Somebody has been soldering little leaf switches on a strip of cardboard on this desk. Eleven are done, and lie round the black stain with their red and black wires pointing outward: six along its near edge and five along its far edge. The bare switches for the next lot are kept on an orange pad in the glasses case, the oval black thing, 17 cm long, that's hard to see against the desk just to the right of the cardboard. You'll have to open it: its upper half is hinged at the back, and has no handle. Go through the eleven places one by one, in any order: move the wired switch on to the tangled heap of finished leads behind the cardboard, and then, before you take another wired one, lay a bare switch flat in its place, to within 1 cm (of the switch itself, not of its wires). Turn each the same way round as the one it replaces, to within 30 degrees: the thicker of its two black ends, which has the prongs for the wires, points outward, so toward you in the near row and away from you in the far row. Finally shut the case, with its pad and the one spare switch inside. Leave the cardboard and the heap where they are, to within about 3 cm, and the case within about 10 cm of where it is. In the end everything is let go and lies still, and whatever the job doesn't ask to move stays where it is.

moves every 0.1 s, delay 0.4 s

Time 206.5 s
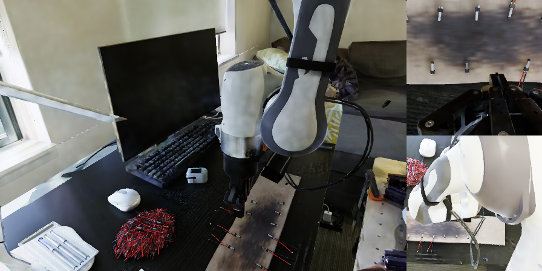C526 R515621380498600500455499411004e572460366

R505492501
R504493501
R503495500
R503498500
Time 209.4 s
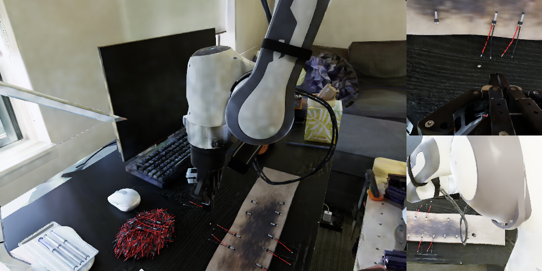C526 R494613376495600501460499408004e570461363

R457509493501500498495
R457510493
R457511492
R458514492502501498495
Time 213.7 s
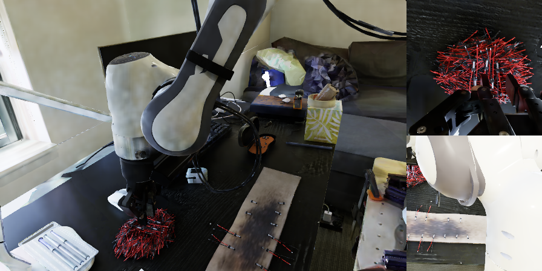C526 R463614370495600502462500408026e555473362

R498501499
R498501499
R498501499
R498501499
R498501499
R500500507e500500503
R504498528500499500500e503498510
R513494560501500499500e508495522
R527489596501500498500e515491535
R545484627501501497500e525486545
R541485598501500497500e522487534
R556482604500500496500e529485535
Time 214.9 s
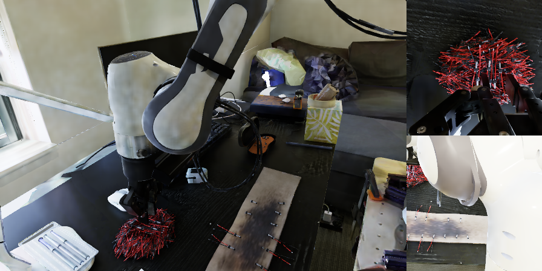C526 R463613375496600502462501407026e556472365

R573480608499499495500e536483534
R596477622498500495500e545480538
R578481592498500497500e537484527
R591481590498500497500e542483525
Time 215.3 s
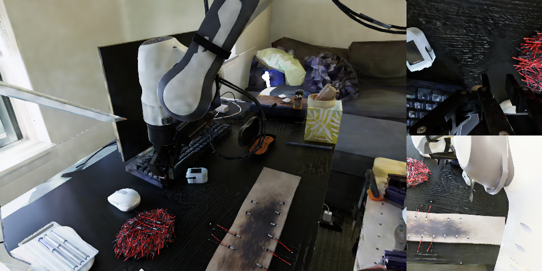C526 R474610410497600504461502408026e562470376

R599481580497500497500e544483520
R613480578496500497500e548483518
R586484554497500498500e537486511
R586484546497500499500e536487507
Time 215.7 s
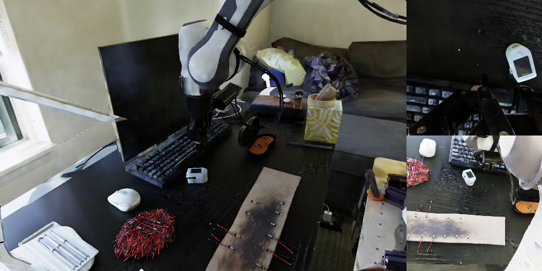C526 R499605445502600503460504408026e573466387

R577485533497500500500e532488502
R572486526497500500500e529489500
R557488518e523491499
R534491507e514493497
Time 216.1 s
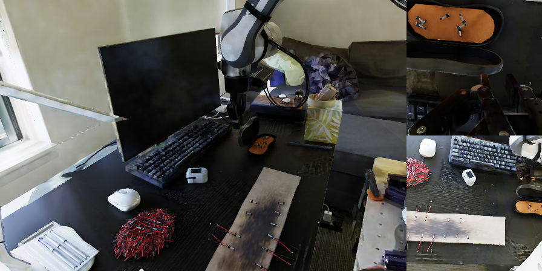C526 R529601468505600501460503409026e584463393

R513494498
R501496494
R498497494
R499497495
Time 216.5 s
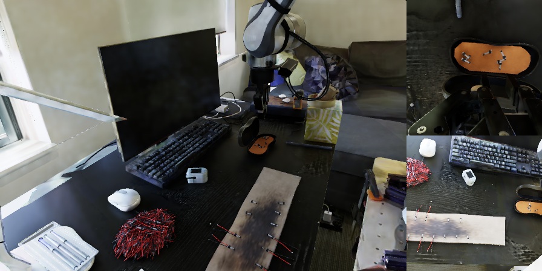C526 R549598477505600500459502409026e591461394

R500497497
R501497498
R502498500
hold
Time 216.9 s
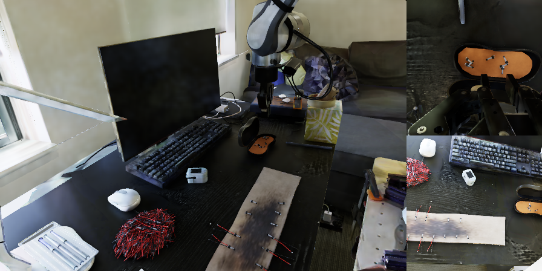C526 R548598475505600499460501409026e592460394

hold
R501501501
hold
hold
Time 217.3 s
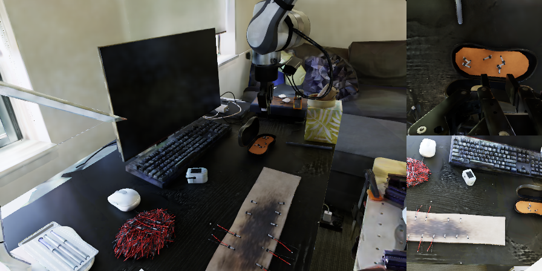C526 R548597475504600499460500409026e592460393

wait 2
R500511501500499500511
R500521501500499500511
R499531501500500500495
R498538504500500500487
R497542506501500501487
R496543508
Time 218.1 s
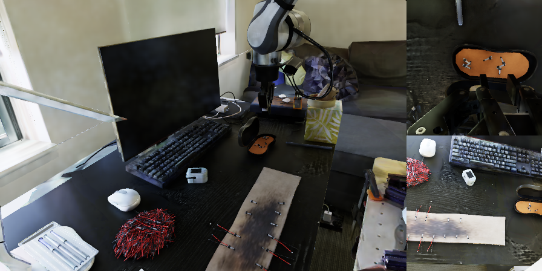C526 R549598474505600498460500408037e592460394

R495541509
R494538509
R494530510
R493526511
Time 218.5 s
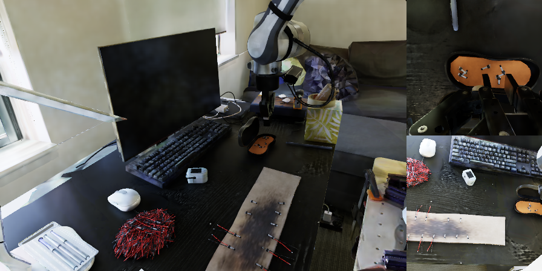C526 R550608473506600496460499408023e590463398

R493522512
R493518512
R493517512
R493517511
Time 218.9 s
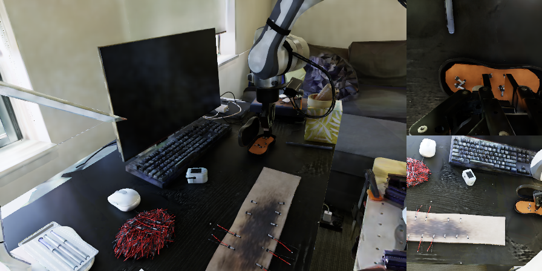C526 R551616472506600496460499408023e587467402

R493514511
R493513511
R493512511
R493512511
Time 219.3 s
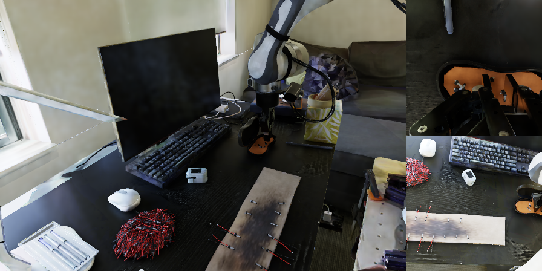C526 R551619472506600496460499408023e586469404

R493512511
R493511511
R493511511
R493510511
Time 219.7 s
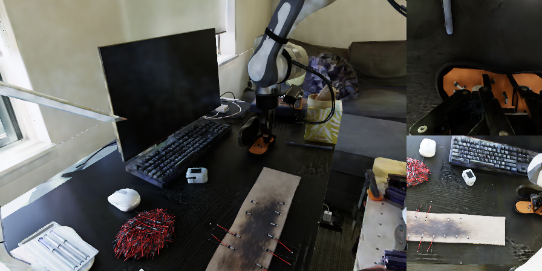C526 R551621472506600496460499408023e586470405

R493510510
R493509510
R493509510
R493509510
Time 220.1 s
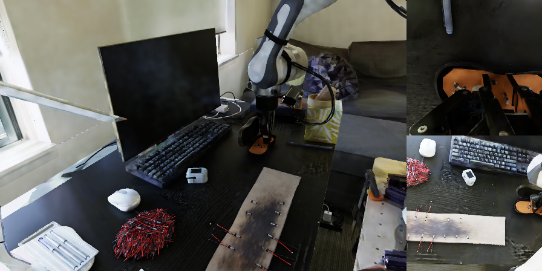C526 R551622472506600496460499408023e585470405

R493509510
R494509508
R496507506
R497504503
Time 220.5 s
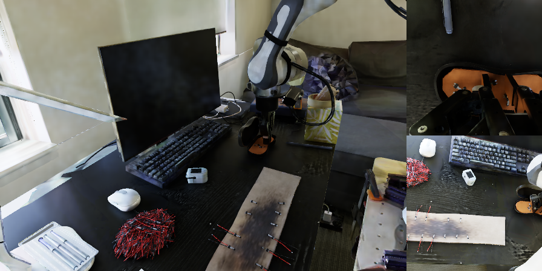C526 R550622473505600497460499408023e585471406

hold
hold
hold
hold
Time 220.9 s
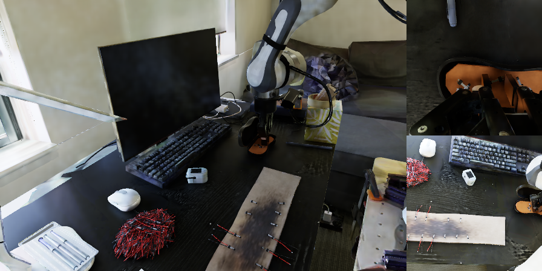C526 R549625475505600498460500408023e584473407

hold
hold
R501499498500500500476
R501499498500500500476
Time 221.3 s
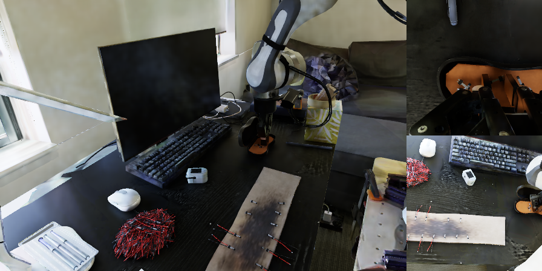C526 R549624475504600498460500408023e584473407

R501500498500500500479
R501500498500500499485
R501500498500500499485
R501500498500500499485
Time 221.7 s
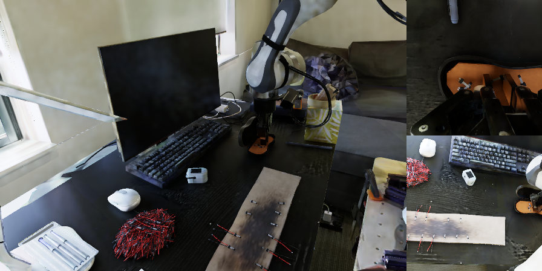C526 R549624476504600498460500408015e584473407

R501500498
R501500498
R501500498
R502500498
R502500498
R502500498
R502500498
R502499498
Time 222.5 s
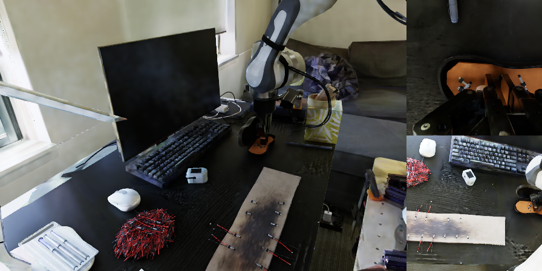C526 R548624475505600499460501408015e584473407

R502497498
R502494498
R502486498
R502478498
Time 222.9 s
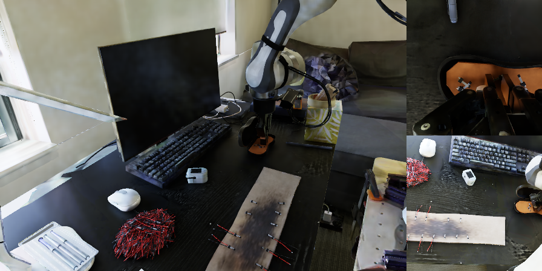C526 R548624475505600499460501408015e584473407

R502465499
R503453499
R504446499
R504443498
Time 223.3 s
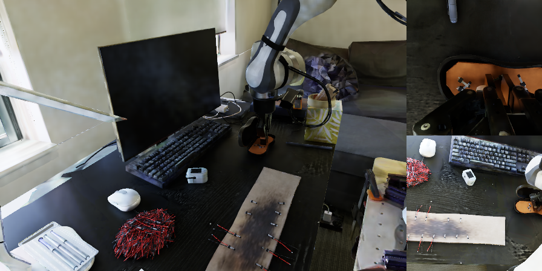C526 R548624475505600499460501408015e584472406

R505443497
R505445496
R505459496
R505473496
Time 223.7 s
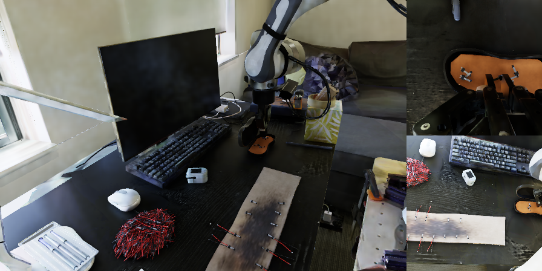C526 R548613476505600499460501408015e587467402

R505485496
R505492497
R504494498
R503493499
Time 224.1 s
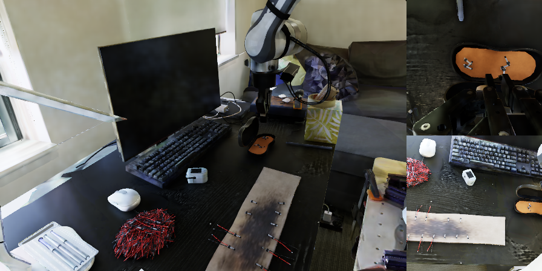C526 R548601476505600499460501408015e590462396

R503493500
R502494501
R502497501
hold
